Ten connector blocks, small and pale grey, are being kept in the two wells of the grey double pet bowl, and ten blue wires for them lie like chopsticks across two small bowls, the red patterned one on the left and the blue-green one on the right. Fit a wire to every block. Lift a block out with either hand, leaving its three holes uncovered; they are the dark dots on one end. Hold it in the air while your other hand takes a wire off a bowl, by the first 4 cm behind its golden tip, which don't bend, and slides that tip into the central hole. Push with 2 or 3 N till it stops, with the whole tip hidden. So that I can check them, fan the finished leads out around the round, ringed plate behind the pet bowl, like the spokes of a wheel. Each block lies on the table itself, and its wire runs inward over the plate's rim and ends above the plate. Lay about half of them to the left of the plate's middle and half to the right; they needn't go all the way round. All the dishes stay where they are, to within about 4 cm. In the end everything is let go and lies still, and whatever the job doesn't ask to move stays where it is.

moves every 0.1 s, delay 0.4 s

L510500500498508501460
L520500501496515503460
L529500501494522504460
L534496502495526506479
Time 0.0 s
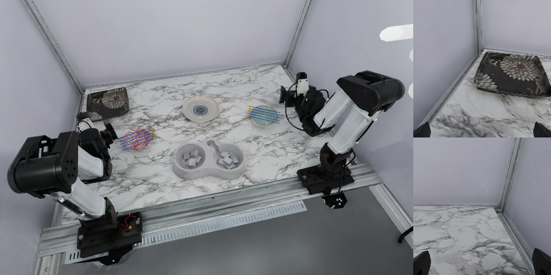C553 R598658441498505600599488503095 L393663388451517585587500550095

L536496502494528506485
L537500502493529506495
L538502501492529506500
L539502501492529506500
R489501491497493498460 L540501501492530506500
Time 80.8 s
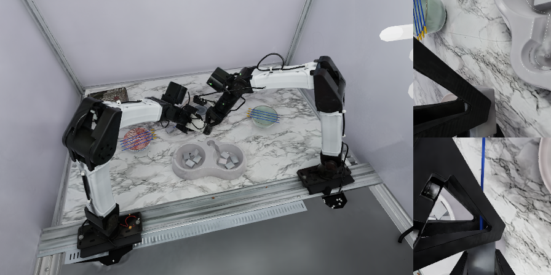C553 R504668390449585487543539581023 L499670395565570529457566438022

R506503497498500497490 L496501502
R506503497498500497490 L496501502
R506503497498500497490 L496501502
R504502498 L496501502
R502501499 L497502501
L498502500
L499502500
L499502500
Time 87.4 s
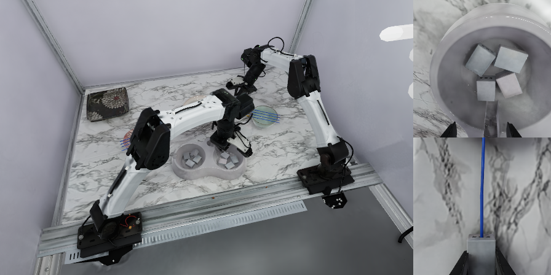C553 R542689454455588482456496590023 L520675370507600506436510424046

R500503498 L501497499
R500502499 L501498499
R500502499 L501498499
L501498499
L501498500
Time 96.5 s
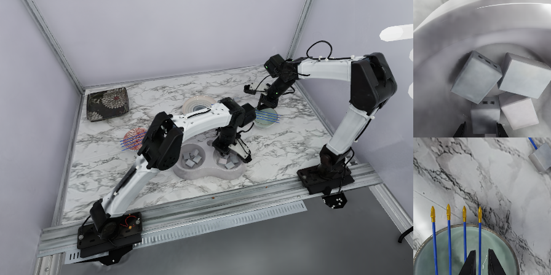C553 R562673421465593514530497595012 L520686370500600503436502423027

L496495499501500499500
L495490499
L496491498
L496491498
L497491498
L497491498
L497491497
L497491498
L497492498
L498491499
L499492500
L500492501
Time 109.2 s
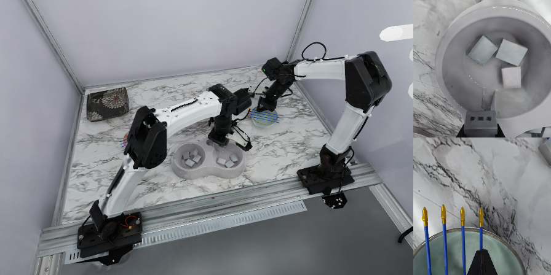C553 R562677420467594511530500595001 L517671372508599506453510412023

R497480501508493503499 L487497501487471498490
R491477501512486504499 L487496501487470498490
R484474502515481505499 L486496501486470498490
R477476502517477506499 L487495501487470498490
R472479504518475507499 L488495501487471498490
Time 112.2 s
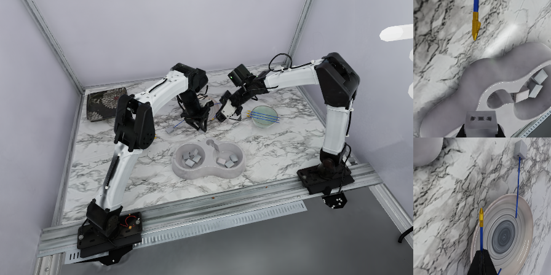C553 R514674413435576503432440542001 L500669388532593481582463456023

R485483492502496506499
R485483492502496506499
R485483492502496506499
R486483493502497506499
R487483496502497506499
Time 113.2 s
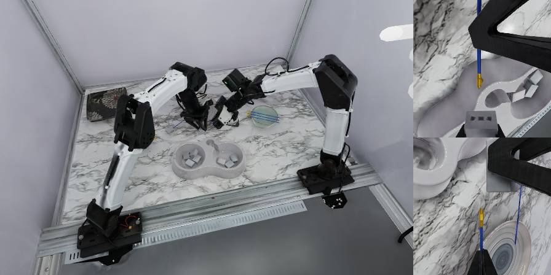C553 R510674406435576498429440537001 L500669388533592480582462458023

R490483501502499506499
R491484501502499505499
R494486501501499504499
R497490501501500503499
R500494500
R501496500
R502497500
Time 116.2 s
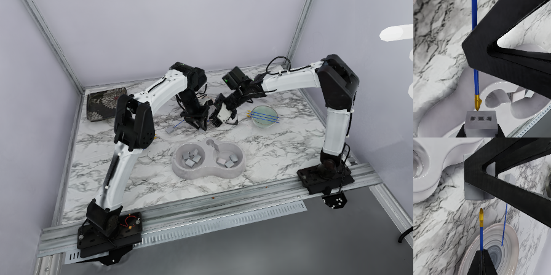C553 R507670405431572498432436535001 L500669388533592480582462458023

R500498499
R500498500
R499499497
R498500495500499500499
R498500495
R498500497
hold
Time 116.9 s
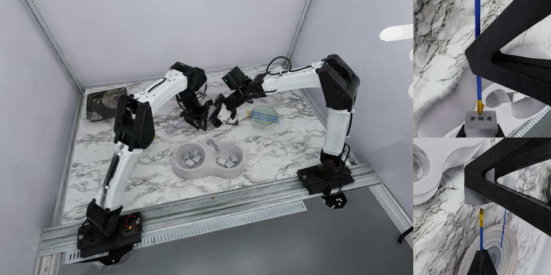C553 R507669405431572498432435535001 L500669388533592480582462458023

hold
hold
R498500497500499500499
R497500495
R496500493500498500499
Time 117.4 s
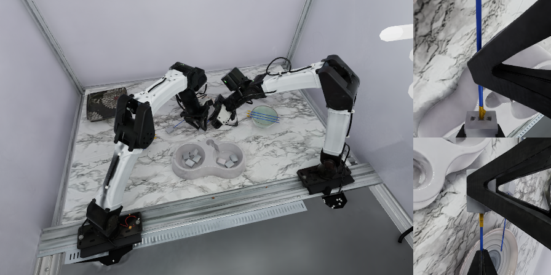C553 R506669403431572497432435534001 L500669388533592480582462458023

R495500491
R494500490500497500499
R494500490
R495500491
R496500493 L500500503
R496500494 L500500503
R497500495 L501500503
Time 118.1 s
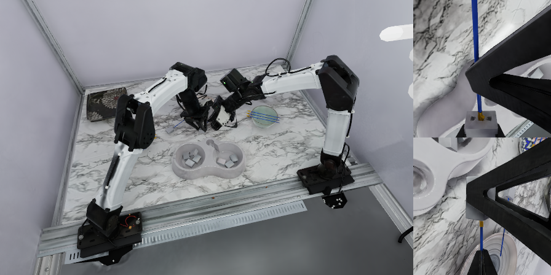C553 R505669401431572496431435532001 L500669386532592478583462459023

R498500497 L501500503
R499500498 L500500503
L500500502
L500500502
hold
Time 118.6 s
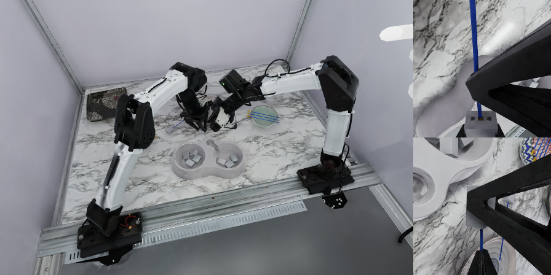C553 R504669400431572496431435531001 L500669387532592478583462459023

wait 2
R499500499
R498500498500499500499
R498500498
R498500498
R498500498
R498500498
R498500498
R498500498
R498500498
R499500498
R499500498500499500521
R499500498499499500521
R499500499499499500517
R501500505 L499500496
R500499507 L501500494
R500500508 L501500494
R511491513 L501500494
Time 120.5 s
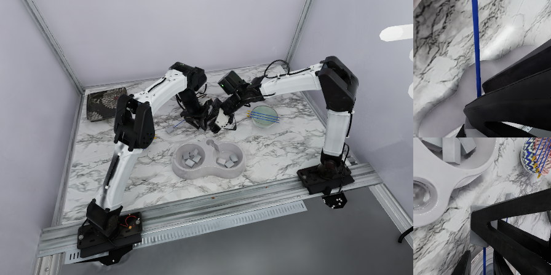C553 R504669397431572493430436531021 L500669389533592481582462458023

R521483518 L500500494
R525479519 L500500495
R526479512500507499500 L499500495
R522480500498511499500 L499500496
R516489488495516497500 L498500496
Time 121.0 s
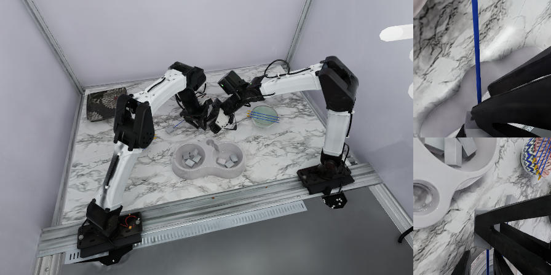C553 R505669398431572492430436531021 L500669389533592481582462458023

R516503483491521493500 L499500496
R515515481489525490500 L499500497
R515518484488528489500 L499500498
R516517487488530489524
R516513489489532490524
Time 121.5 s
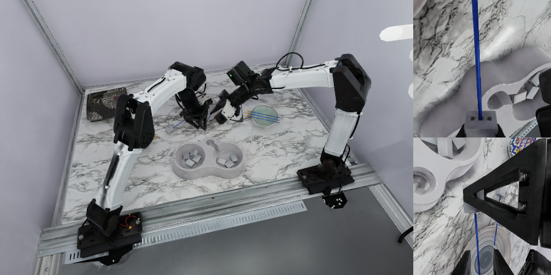C553 R510661399429571496434436540021 L500669389533592481582462458023

R517512489489532490516
R518514489489532490500
R519515489489532490500
R519515489490532490500
R520515489490532489500
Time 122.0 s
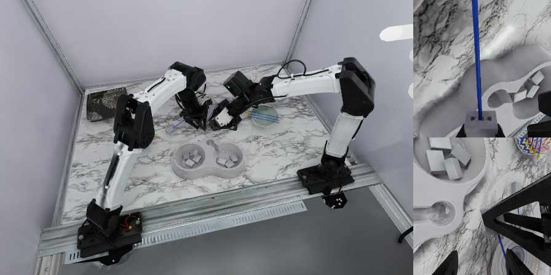C553 R510665389436577502442450565045 L499669388533592480583462459023

R520514489490532489500
R520513490491532490500
R518511491491532490500
R516510492492532491500 L487506502505501504490
R514509492492532491500 L474512505510501507490
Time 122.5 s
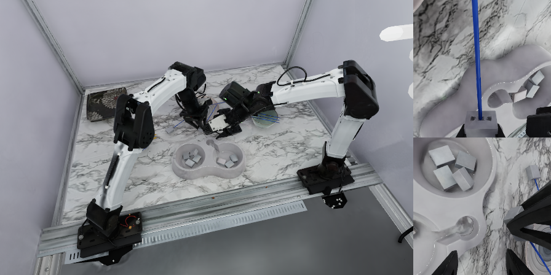C553 R512668381445583507460467585045 L499669388533592480583462459023

R512509493492530491500 L461516508516501510490
R512511494493529491500 L460506518524503508490
R513513498495525491500 L468495527526503505490
R514514498495524491500 L466497531526502506490
R513513497496523491500 L466505530525502507490
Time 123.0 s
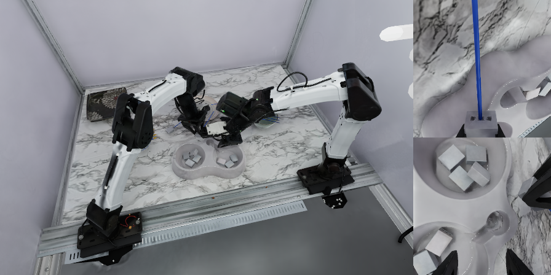C553 R514670372455589508485483597045 L493677383523594476586468459023

R511511498497521492500 L467508524522502507490
R510510497497520492500 L472507524521503507490
R511510499498519492500 L480504527521503505490
R511510501499517493500 L485503526520502504490
R510510502500515493500 L488503523518502503490
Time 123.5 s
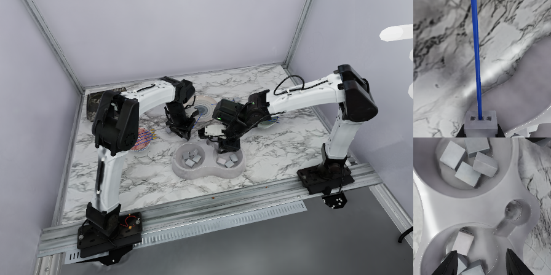C553 R516672366463593507507495600045 L479682385513599494587485452023

R510509503501513494500 L490499523516501502490
R509509503501512494500 L494496522513501501490
R509508502501512494500 L496495521510500500490
R509508502501512493500 L498495518508500500490
R509508501500512493500 L498498515506500500490
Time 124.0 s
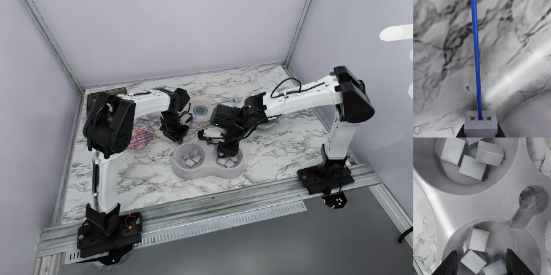C553 R517674363468595505521502598045 L473689386507600505586497448023

R509509501500512493500 L498501514505500501490
R510509502501511494500 L498502513504500501490
R509508504502508495500 L498502513504500501490
R509507505503506495500 L498502512504500501490
R508506507503504496500 L498502512504500501490
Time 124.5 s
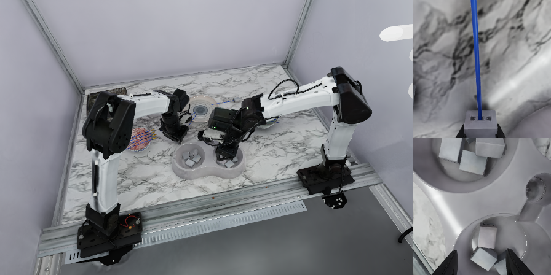C553 R517674360472596504532505595045 L473689388507599509585499448023

R508506507504503496500 L498502512504500500490
R507506507504503496500 L498502512504500500490
R507506507504503496500 L499502511503500500490
R506505506504502497500 L499501509
R504503505503501498500 L500500506
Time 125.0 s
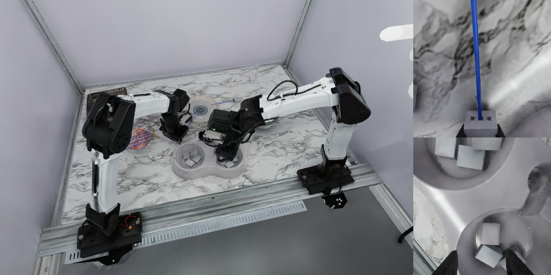C553 R517675359473596504536507593045 L473689389506599509585500448023

R502501503 L501499504
R502501501 L501499503
L501499502
hold
hold
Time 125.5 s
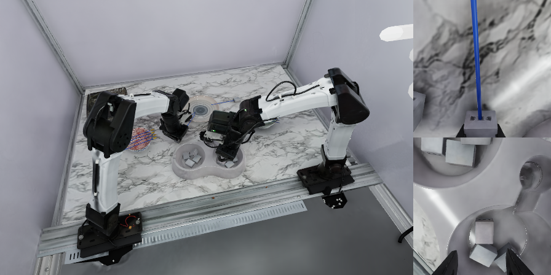C553 R519676361476597507539503592045 L472690391506599511585501448023

hold
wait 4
L500499499500500500522
L500499499500500500522
L500499499500500500519
hold
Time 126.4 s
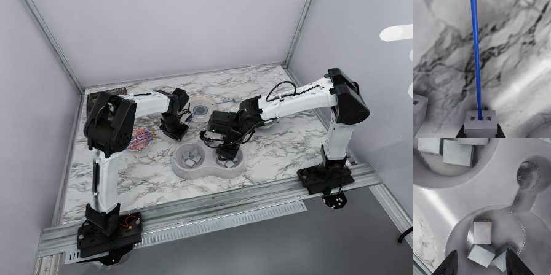C553 R519676361477597508539502592045 L472690392506599512585501448023

hold
hold
hold
R499509501499500498492
R500518502499499495492
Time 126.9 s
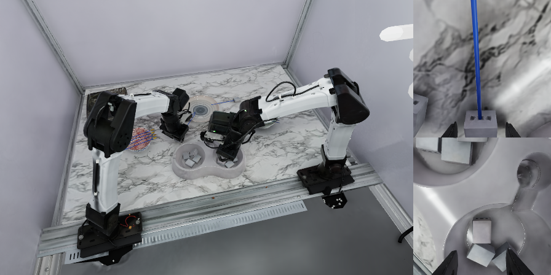C553 R519676361477597508539502592045 L472690392506599512585501448044

R500526502499499493494 L500484500504500498500
R499531502499499491500 L500469500507500497500
R498521501499499494500 L500470500507500497500
R495509502 L497461499508502496500
R493498502 L493460496508505496500
R492495502 L478467493507511497500
R492495502 L464472492506516497500
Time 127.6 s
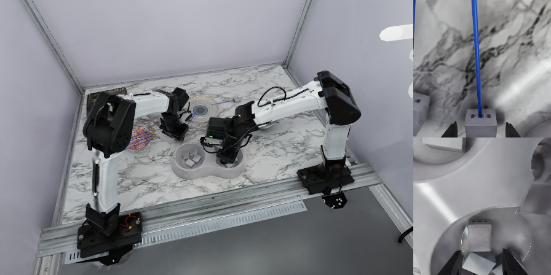C553 R521685361487599507539499592037 L473687393508599515585501448044

R492495502 L469483492504514498500
R492495501 L468488493504518498467
R495497501 L470492491504522497467
L479495490504520497478
R502503500 L474490493506520496500
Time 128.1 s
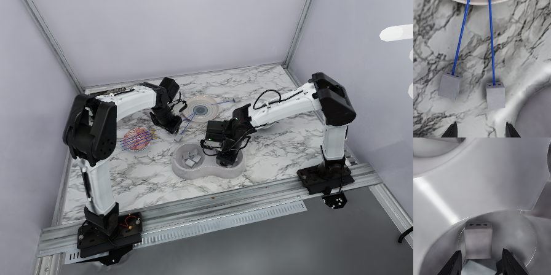C553 R521685361487599507538499592037 L464675394513596524581504442044

R502503501 L473488496507521496500
R502502501 L480490495506519496500
R502504501 L479492495506519496500
R501505501500501498500 L483494492505519496500
R501507501 L484495491504518496500
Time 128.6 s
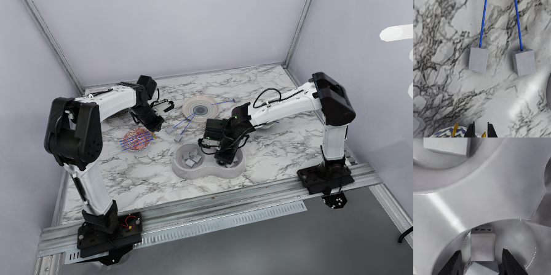C553 R519685361485599506537500593037 L452673392518595523569505428012

R501507501 L486494492504516496500
R500505501 L491498491502513496500
R500503501500501499500 L497502490500511496500
R500503501 L500505489499510496500
R500504501 L500507488498508496500
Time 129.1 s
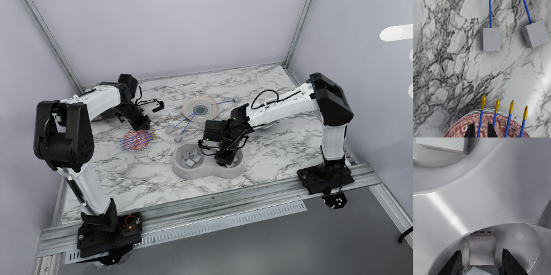C553 R519687361487599506537499593037 L441671393524594525557508418012

R499503501 L499510488497507496500
R499502501 L499512488496506496500
R499503501500501499500 L500512488496506496500
R499502501 L502512488496504496500
R498501501 L504512488495503496500
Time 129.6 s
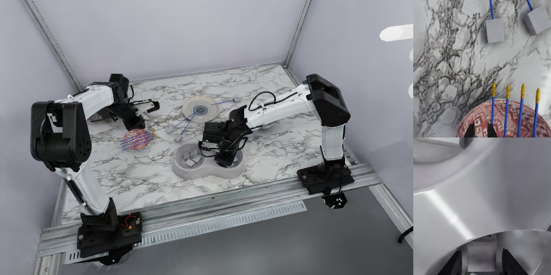C553 R520688361489599506537499593037 L438671394527593526549510413012

L506512488495503496500
L506511489495502496500
L506511489495502496500
L505511489495501496500
L504510490495501497500
